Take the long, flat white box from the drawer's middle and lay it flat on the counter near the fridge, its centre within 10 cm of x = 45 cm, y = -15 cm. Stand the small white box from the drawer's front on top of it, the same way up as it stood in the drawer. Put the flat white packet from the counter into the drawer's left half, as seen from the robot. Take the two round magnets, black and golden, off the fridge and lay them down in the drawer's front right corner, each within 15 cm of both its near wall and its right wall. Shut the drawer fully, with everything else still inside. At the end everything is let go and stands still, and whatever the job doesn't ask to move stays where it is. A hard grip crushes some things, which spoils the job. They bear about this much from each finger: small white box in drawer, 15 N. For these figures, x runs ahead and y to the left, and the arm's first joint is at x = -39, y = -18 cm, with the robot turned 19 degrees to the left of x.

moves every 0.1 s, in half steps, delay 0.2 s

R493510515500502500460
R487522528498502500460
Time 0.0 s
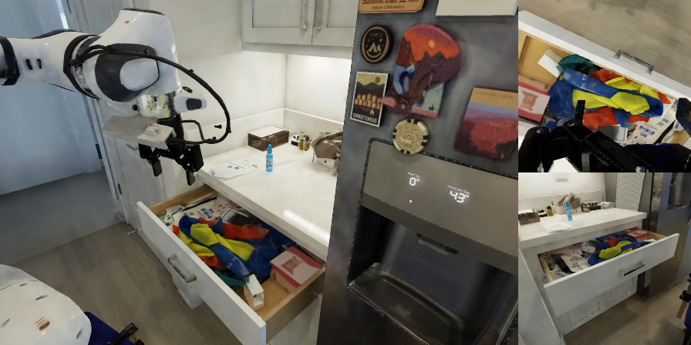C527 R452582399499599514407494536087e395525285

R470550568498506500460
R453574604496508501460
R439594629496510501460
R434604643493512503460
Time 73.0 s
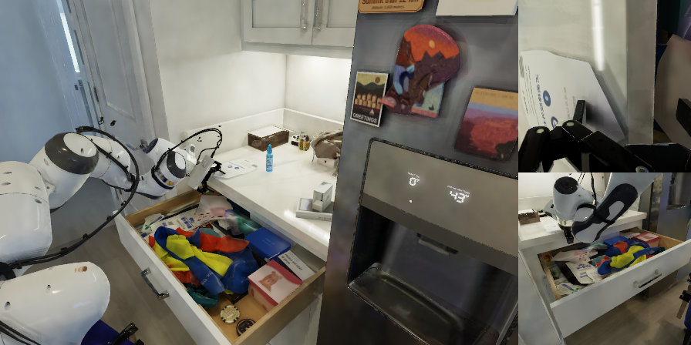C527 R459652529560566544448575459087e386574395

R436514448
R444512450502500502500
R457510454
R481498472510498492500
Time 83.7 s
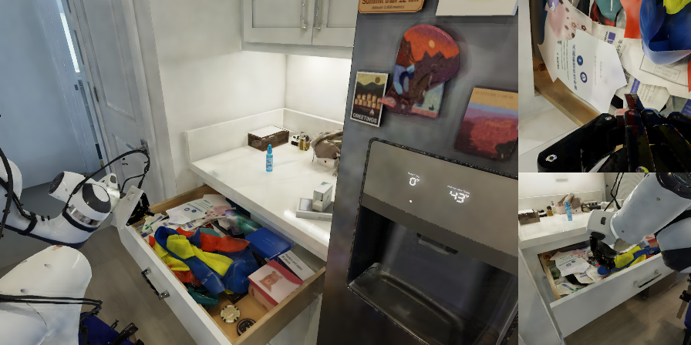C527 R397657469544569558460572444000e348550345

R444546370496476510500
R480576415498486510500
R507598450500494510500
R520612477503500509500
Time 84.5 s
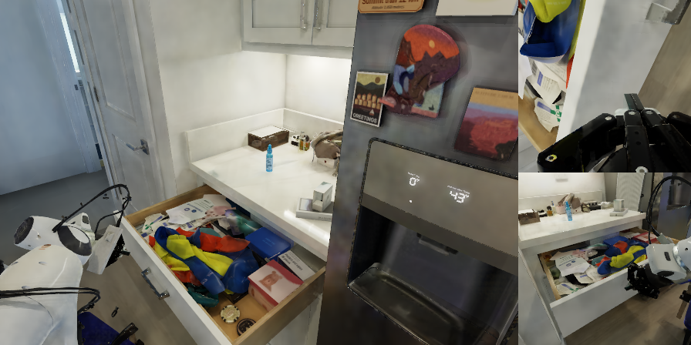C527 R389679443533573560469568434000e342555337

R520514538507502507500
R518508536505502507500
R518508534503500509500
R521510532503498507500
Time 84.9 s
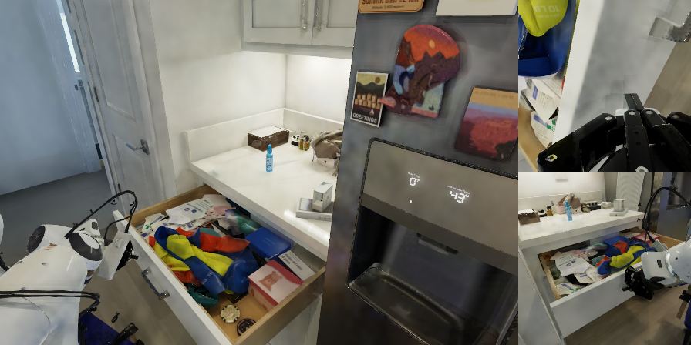C527 R393681447535571561468570436000e340562343

R525508533501498506500
R539506543
R548506551
R564504564
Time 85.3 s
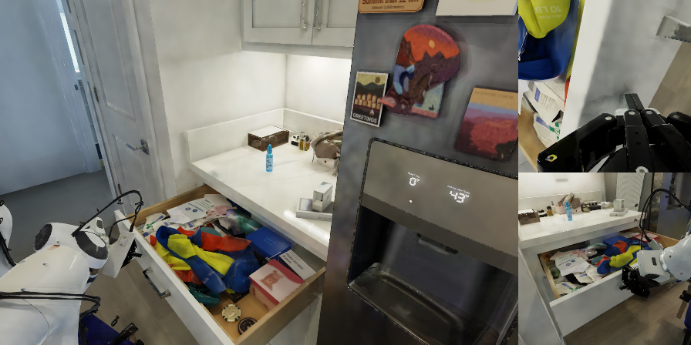C527 R395682449534572561467570436000e342562348

R576504574
R590504587504500501500
R603504597504504499500
R615504608509508497500
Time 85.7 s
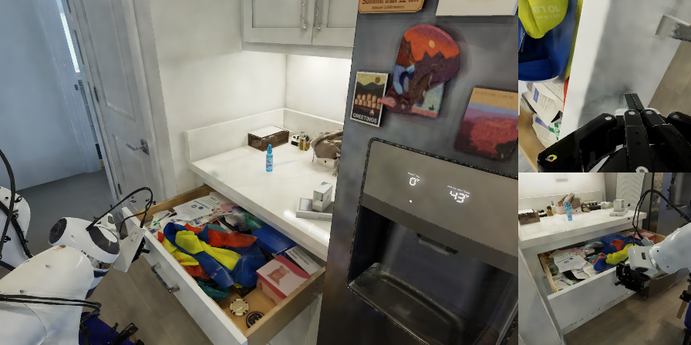C527 R402682456533572560466569436000e346563357

R624502615509510494500
R630502618512514492500
R633502621512514492500
R633504621512516490500
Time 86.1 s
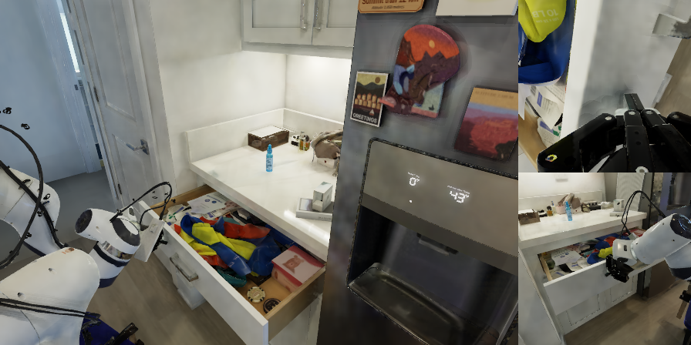C527 R417681469538570561463572441000e352566369

R633504621512518490500
R633504619512520490500e565568580
R633504619512520492500e568572577
R630506616512518492500
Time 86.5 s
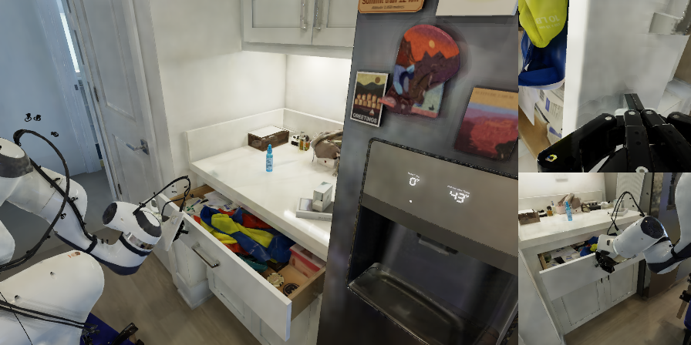C527 R433681485546565561462576448000e360574380

R626506614512516492500
R616508604509514494500
R605508594507510495500
R587508580506506499500
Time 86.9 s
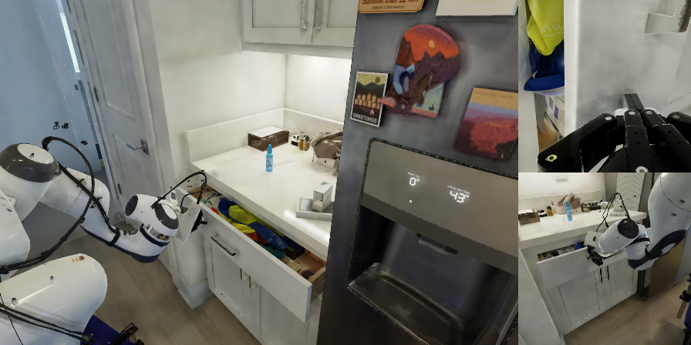C527 R447680497552561560461579453000e367580388

R575510570
R559512557
R549516547
R538516539
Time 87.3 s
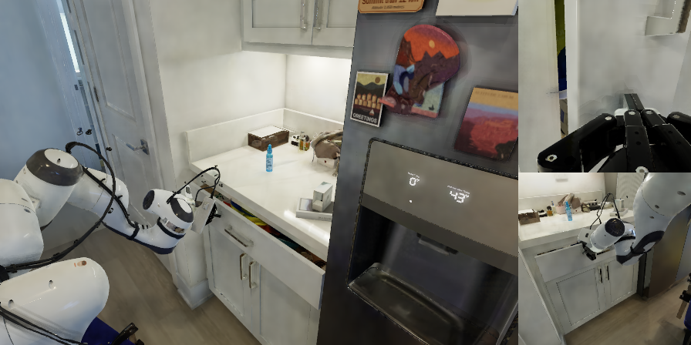C527 R460679508556558559461581457000e377585394

R531518532
R525518529
R524518527
R520518524
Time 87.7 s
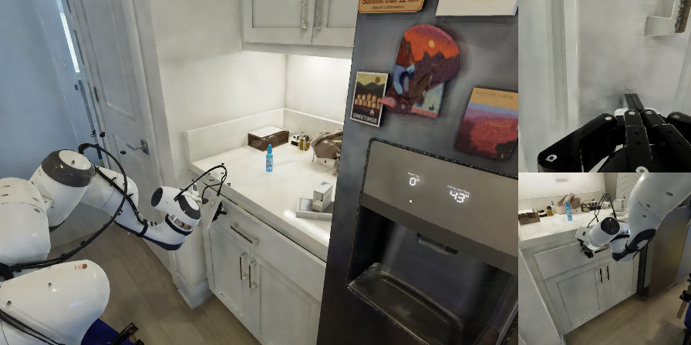C527 R465679512556558559460582458000e382587396

R521518522
R519518518
R516518515
R514518513
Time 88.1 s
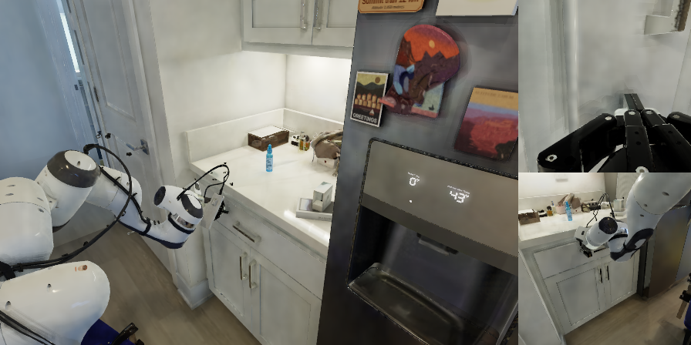C527 R466679514556558559460581458000e384587397

R512518512
R510518510
R510514510
R511510506
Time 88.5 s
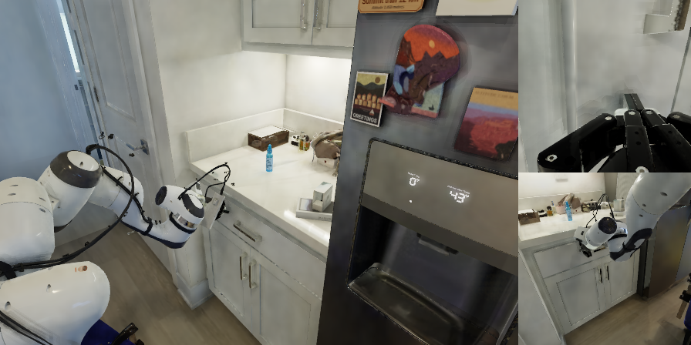C527 R466680515555558559460581457000e385587397

R500500500
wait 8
R492498490
R481496482
R456492460500500500540
R434486438500500500540
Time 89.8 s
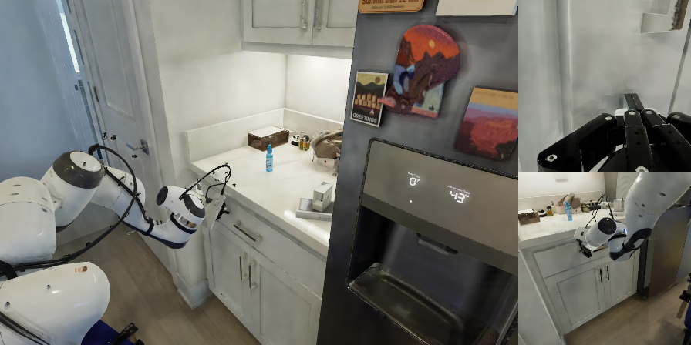C527 R467680515555559559460581457000e384588397

R415474418500500500540
R405462404502502500540
R412454401502504502540
R424452403504504503540
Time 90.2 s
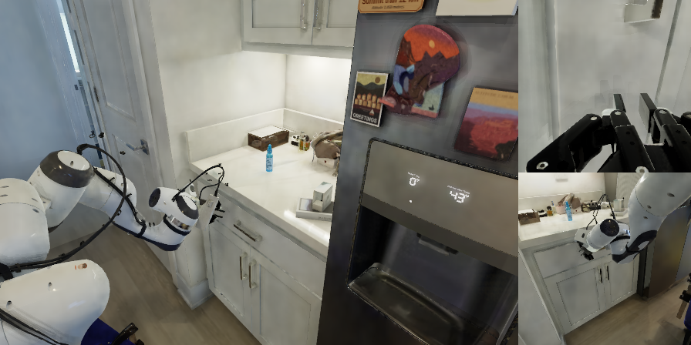C527 R457680510555559560462581455029e377586394

R445458417503504505540
R463466431503504505540
R481474448503504505531
R492480462505504505522
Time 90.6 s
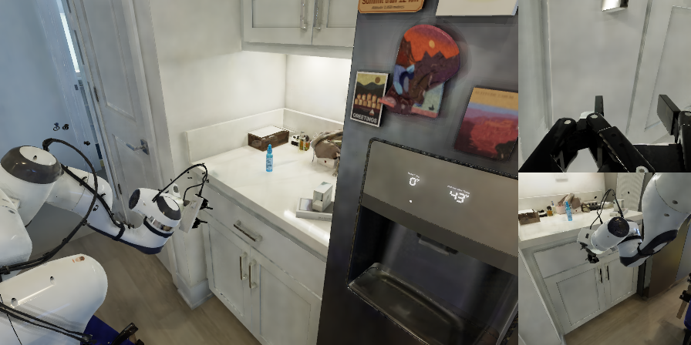C527 R447675501555559559463581455065e366581387

R495482471505502505513
R496484477505502505505
R494484479506502503500
R491484480506502503500
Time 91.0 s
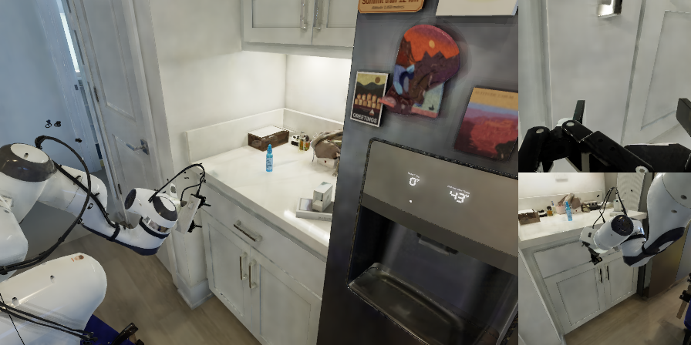C527 R447675499556559559462581455086e364579386

R493486481
R493490484
R495496491
R499498496
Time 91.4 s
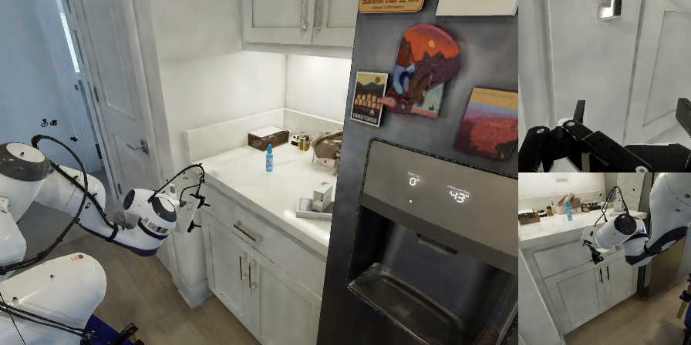C527 R446673497555558560461581457086e363578385

hold
R504500503
R503500505
R501502504
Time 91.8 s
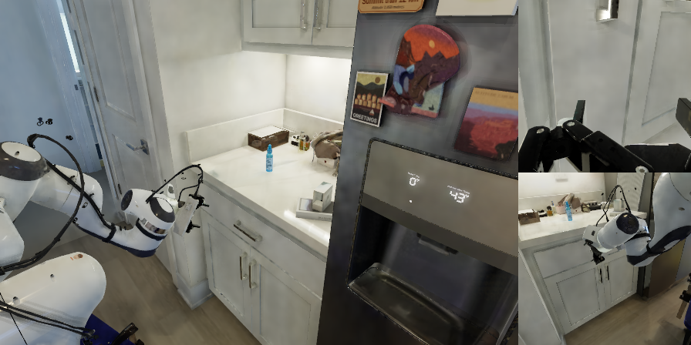C527 R446673496555558560461581457086e362578384

R501502504
R501502504
R501502504
R501502504
R501502504
R501502504
R501502504
R501502504
R501502504
R501502504
R499502504
R500504502
R500504502
R500504500
R500504500
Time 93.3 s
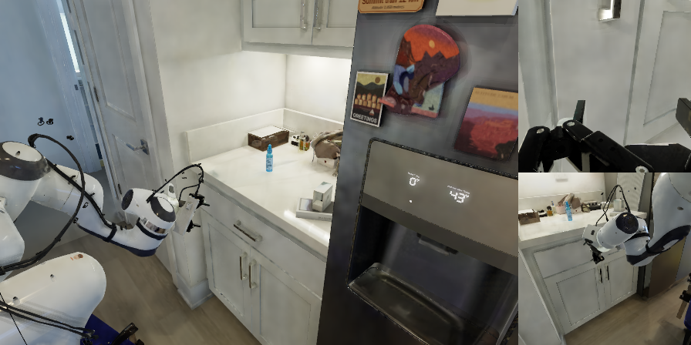C527 R446672496555558560461581457086e363578384

done
